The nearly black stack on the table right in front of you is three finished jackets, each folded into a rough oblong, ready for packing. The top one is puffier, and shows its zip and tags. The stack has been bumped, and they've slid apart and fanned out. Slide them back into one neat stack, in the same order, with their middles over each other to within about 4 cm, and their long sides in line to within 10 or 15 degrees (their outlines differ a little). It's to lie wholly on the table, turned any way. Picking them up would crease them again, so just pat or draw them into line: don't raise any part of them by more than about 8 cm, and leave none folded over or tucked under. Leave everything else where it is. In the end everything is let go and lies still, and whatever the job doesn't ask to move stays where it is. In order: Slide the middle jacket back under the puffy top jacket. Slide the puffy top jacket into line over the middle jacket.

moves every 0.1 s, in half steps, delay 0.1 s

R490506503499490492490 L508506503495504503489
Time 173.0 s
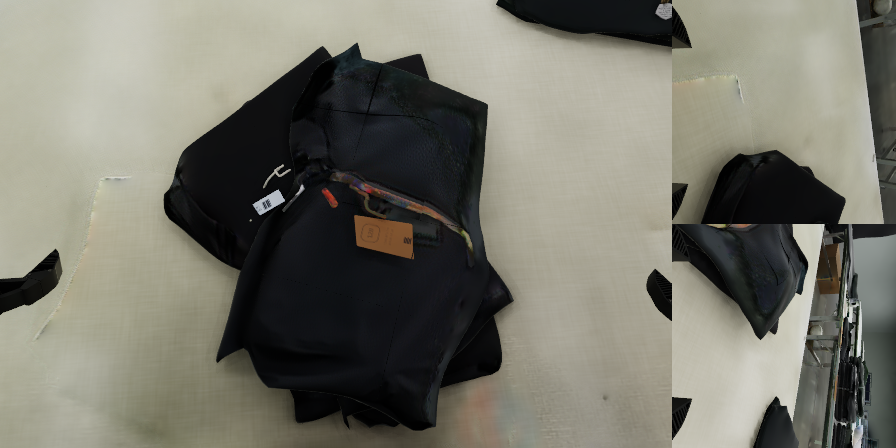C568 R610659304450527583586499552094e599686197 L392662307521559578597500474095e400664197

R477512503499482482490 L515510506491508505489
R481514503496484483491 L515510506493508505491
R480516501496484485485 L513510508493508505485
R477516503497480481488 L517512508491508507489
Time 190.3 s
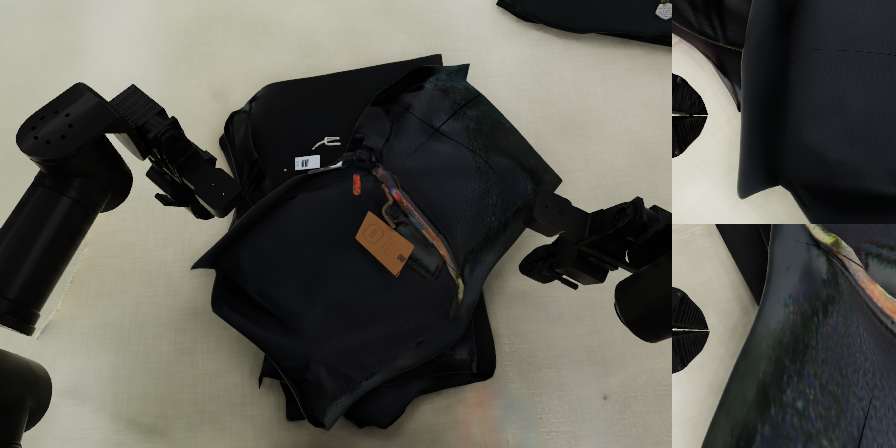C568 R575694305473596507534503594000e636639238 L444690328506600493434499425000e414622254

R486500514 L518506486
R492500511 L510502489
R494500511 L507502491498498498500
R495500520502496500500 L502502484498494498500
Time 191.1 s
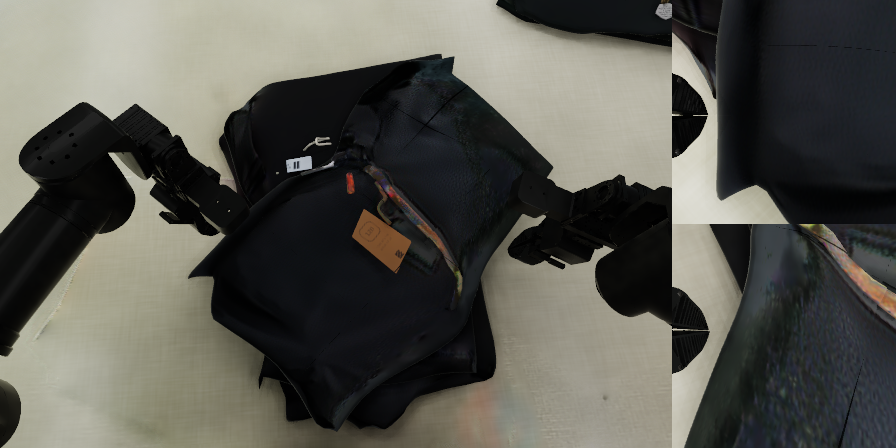C568 R572694313474596507531501595000e632639244 L446691321508599492437499422000e408621249

R498498528503494496500 L504502474498492498500
R498498530502494498500 L504502474500492498500
R497500522502494498500 L504500482500494498500
R497500522502494498500 L504500482498494498500
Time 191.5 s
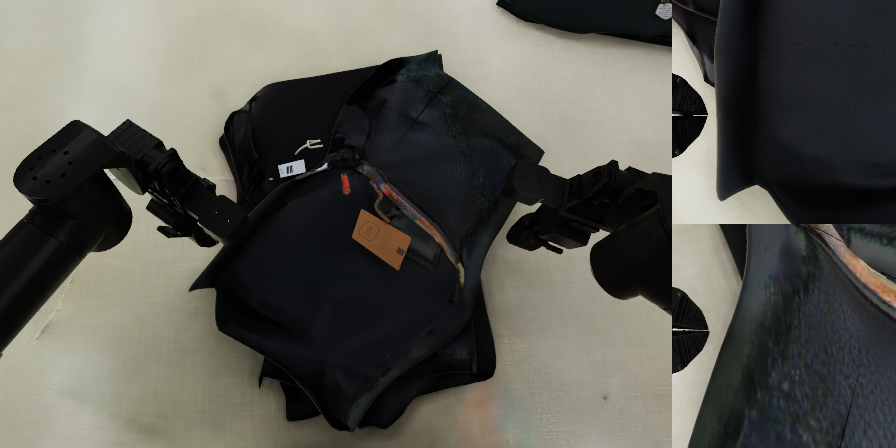C568 R572694318475597508526499596000e630639247 L445691316509599492442499418000e404621244

R494498525504494499500 L505500478498492498500
R494498529504494499500 L506500475498490498500
R494498529504494499500 L506502475498490498500
R497498522 L505500480498494498500
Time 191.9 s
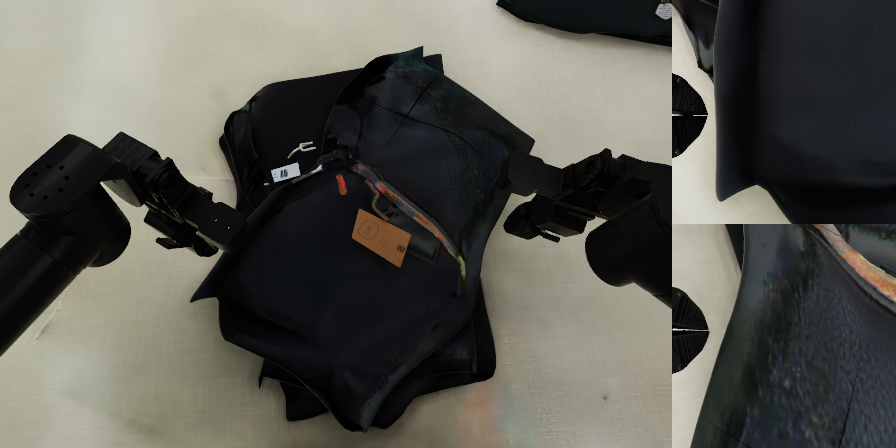C568 R572694324476597509522496597000e628639250 L446691312510599492448498415000e401621241

R495498522502494498500 L507500481498494498500
R494498525502492498500 L507500479498492498500
R492498529502494498500 L507500477498492498500
R494498529504494499500 L508500475498492498500
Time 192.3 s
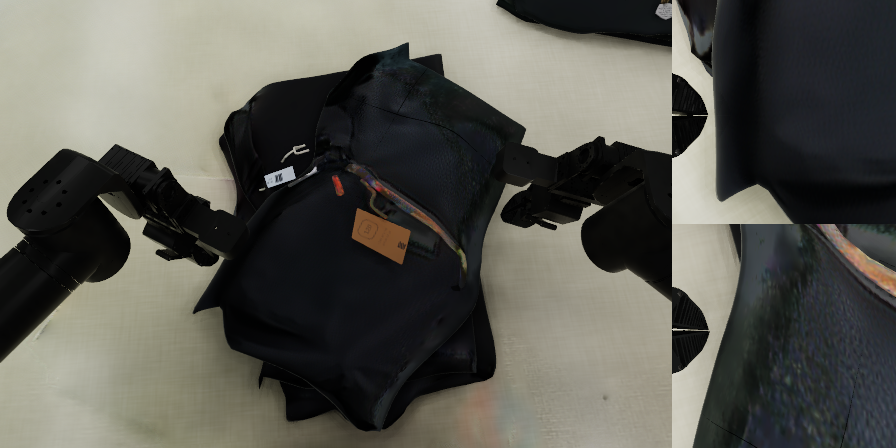C568 R571694328477597510518494598000e626639252 L446691308512599491453498412000e398620238

R495498523502494498500 L507500481500494498500
R495496523502496498500 L509500481500492498500
R490496527504494499500 L509500479498490498500e491490489
R490496527504492499500 L511498477498492498500e491490489
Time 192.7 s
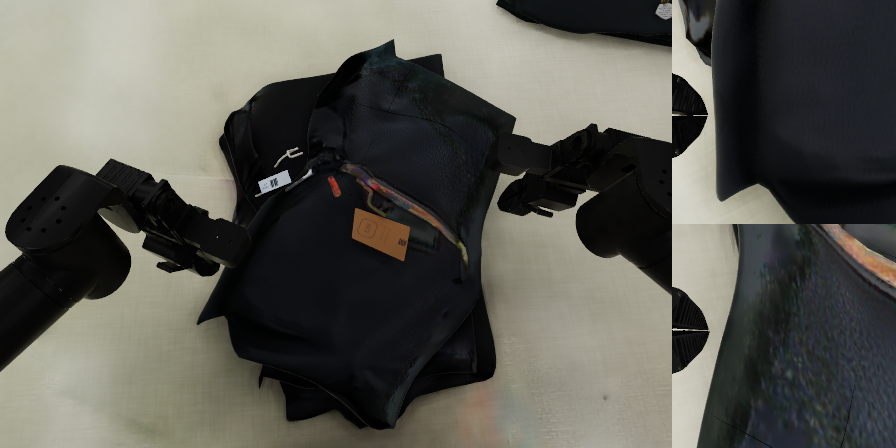C568 R570693334478597511514492599000e623639255 L447691304513599491459498409000e396620235

R490498527502494498500 L509498477498492500500
R493498521502496498500 L509498481498494500500
R491496523502494498500 L508498483500494498500
R488496527502494498500 L511498481500492498500
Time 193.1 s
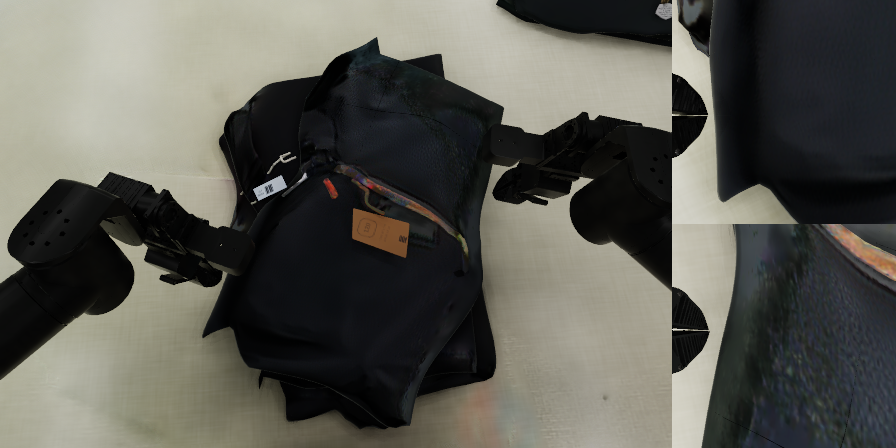C568 R568693339479597512509490599000e621638258 L448691300514599491464497407000e394619233

R488496529504494499500 L511496477498490498500
R490496527505494497500 L513496478498492498500
R491496521502494498500 L510496485500494498500
R487496520502494498500 L512496486500494498500
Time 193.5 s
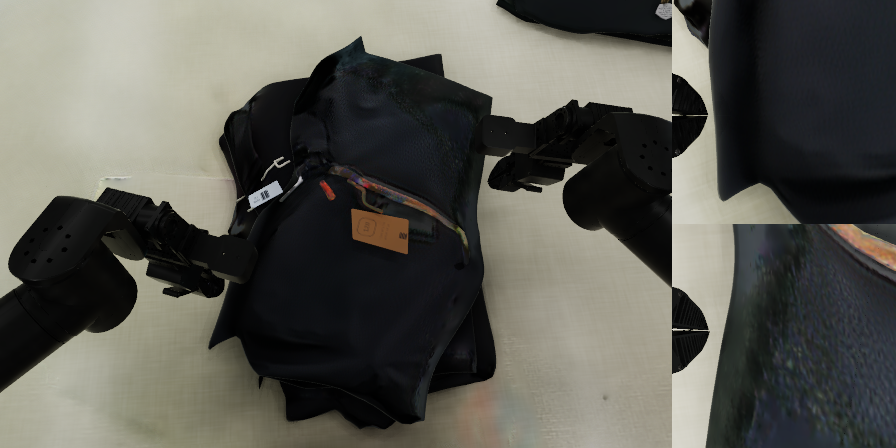C568 R567692344480597513505488599000e617638261 L449691295515598491470496405000e393619230

R486496524502494498500 L514496484498492498500
R484496526504494499500 L515496480498490498500
R486496526504494499500 L515494482500490498500
R489496523502494498500 L512496486500494498500
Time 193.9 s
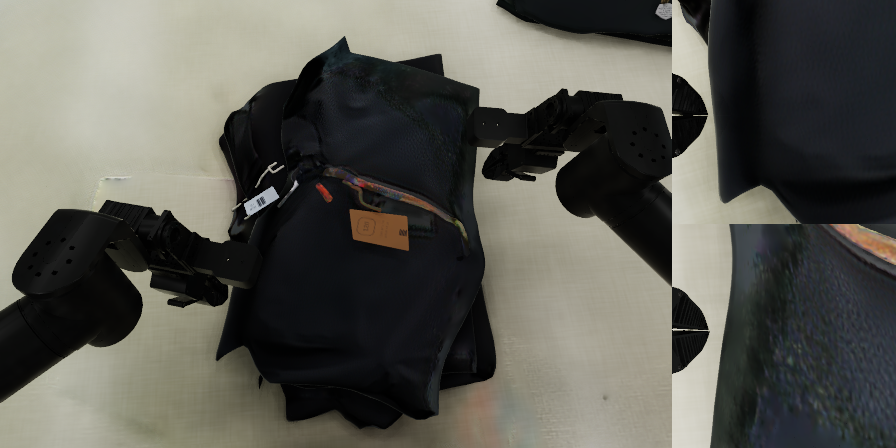C568 R564692349481597514500486599000e614637264 L451691292517598491477495403000e392619229

R489494523502494498500 L514496486500494498500
R486494524502494498500 L514498484498492498500
R484494526504494499500 L517498480498492498500
R484494526504494499500 L517498480498490498500
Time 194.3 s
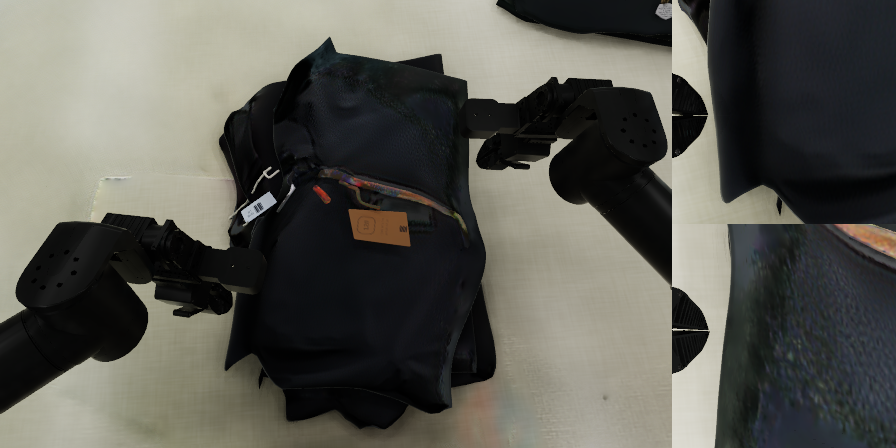C568 R562691353481597515495484599000e610636267 L454690289518598491482494402000e392619228

R487496520 L514498484500492498500
R487498520502496498500 L514500486500494498500
R485498524505494497500 L516500484498492498500
R482498526505492497500 L519500482498492498500
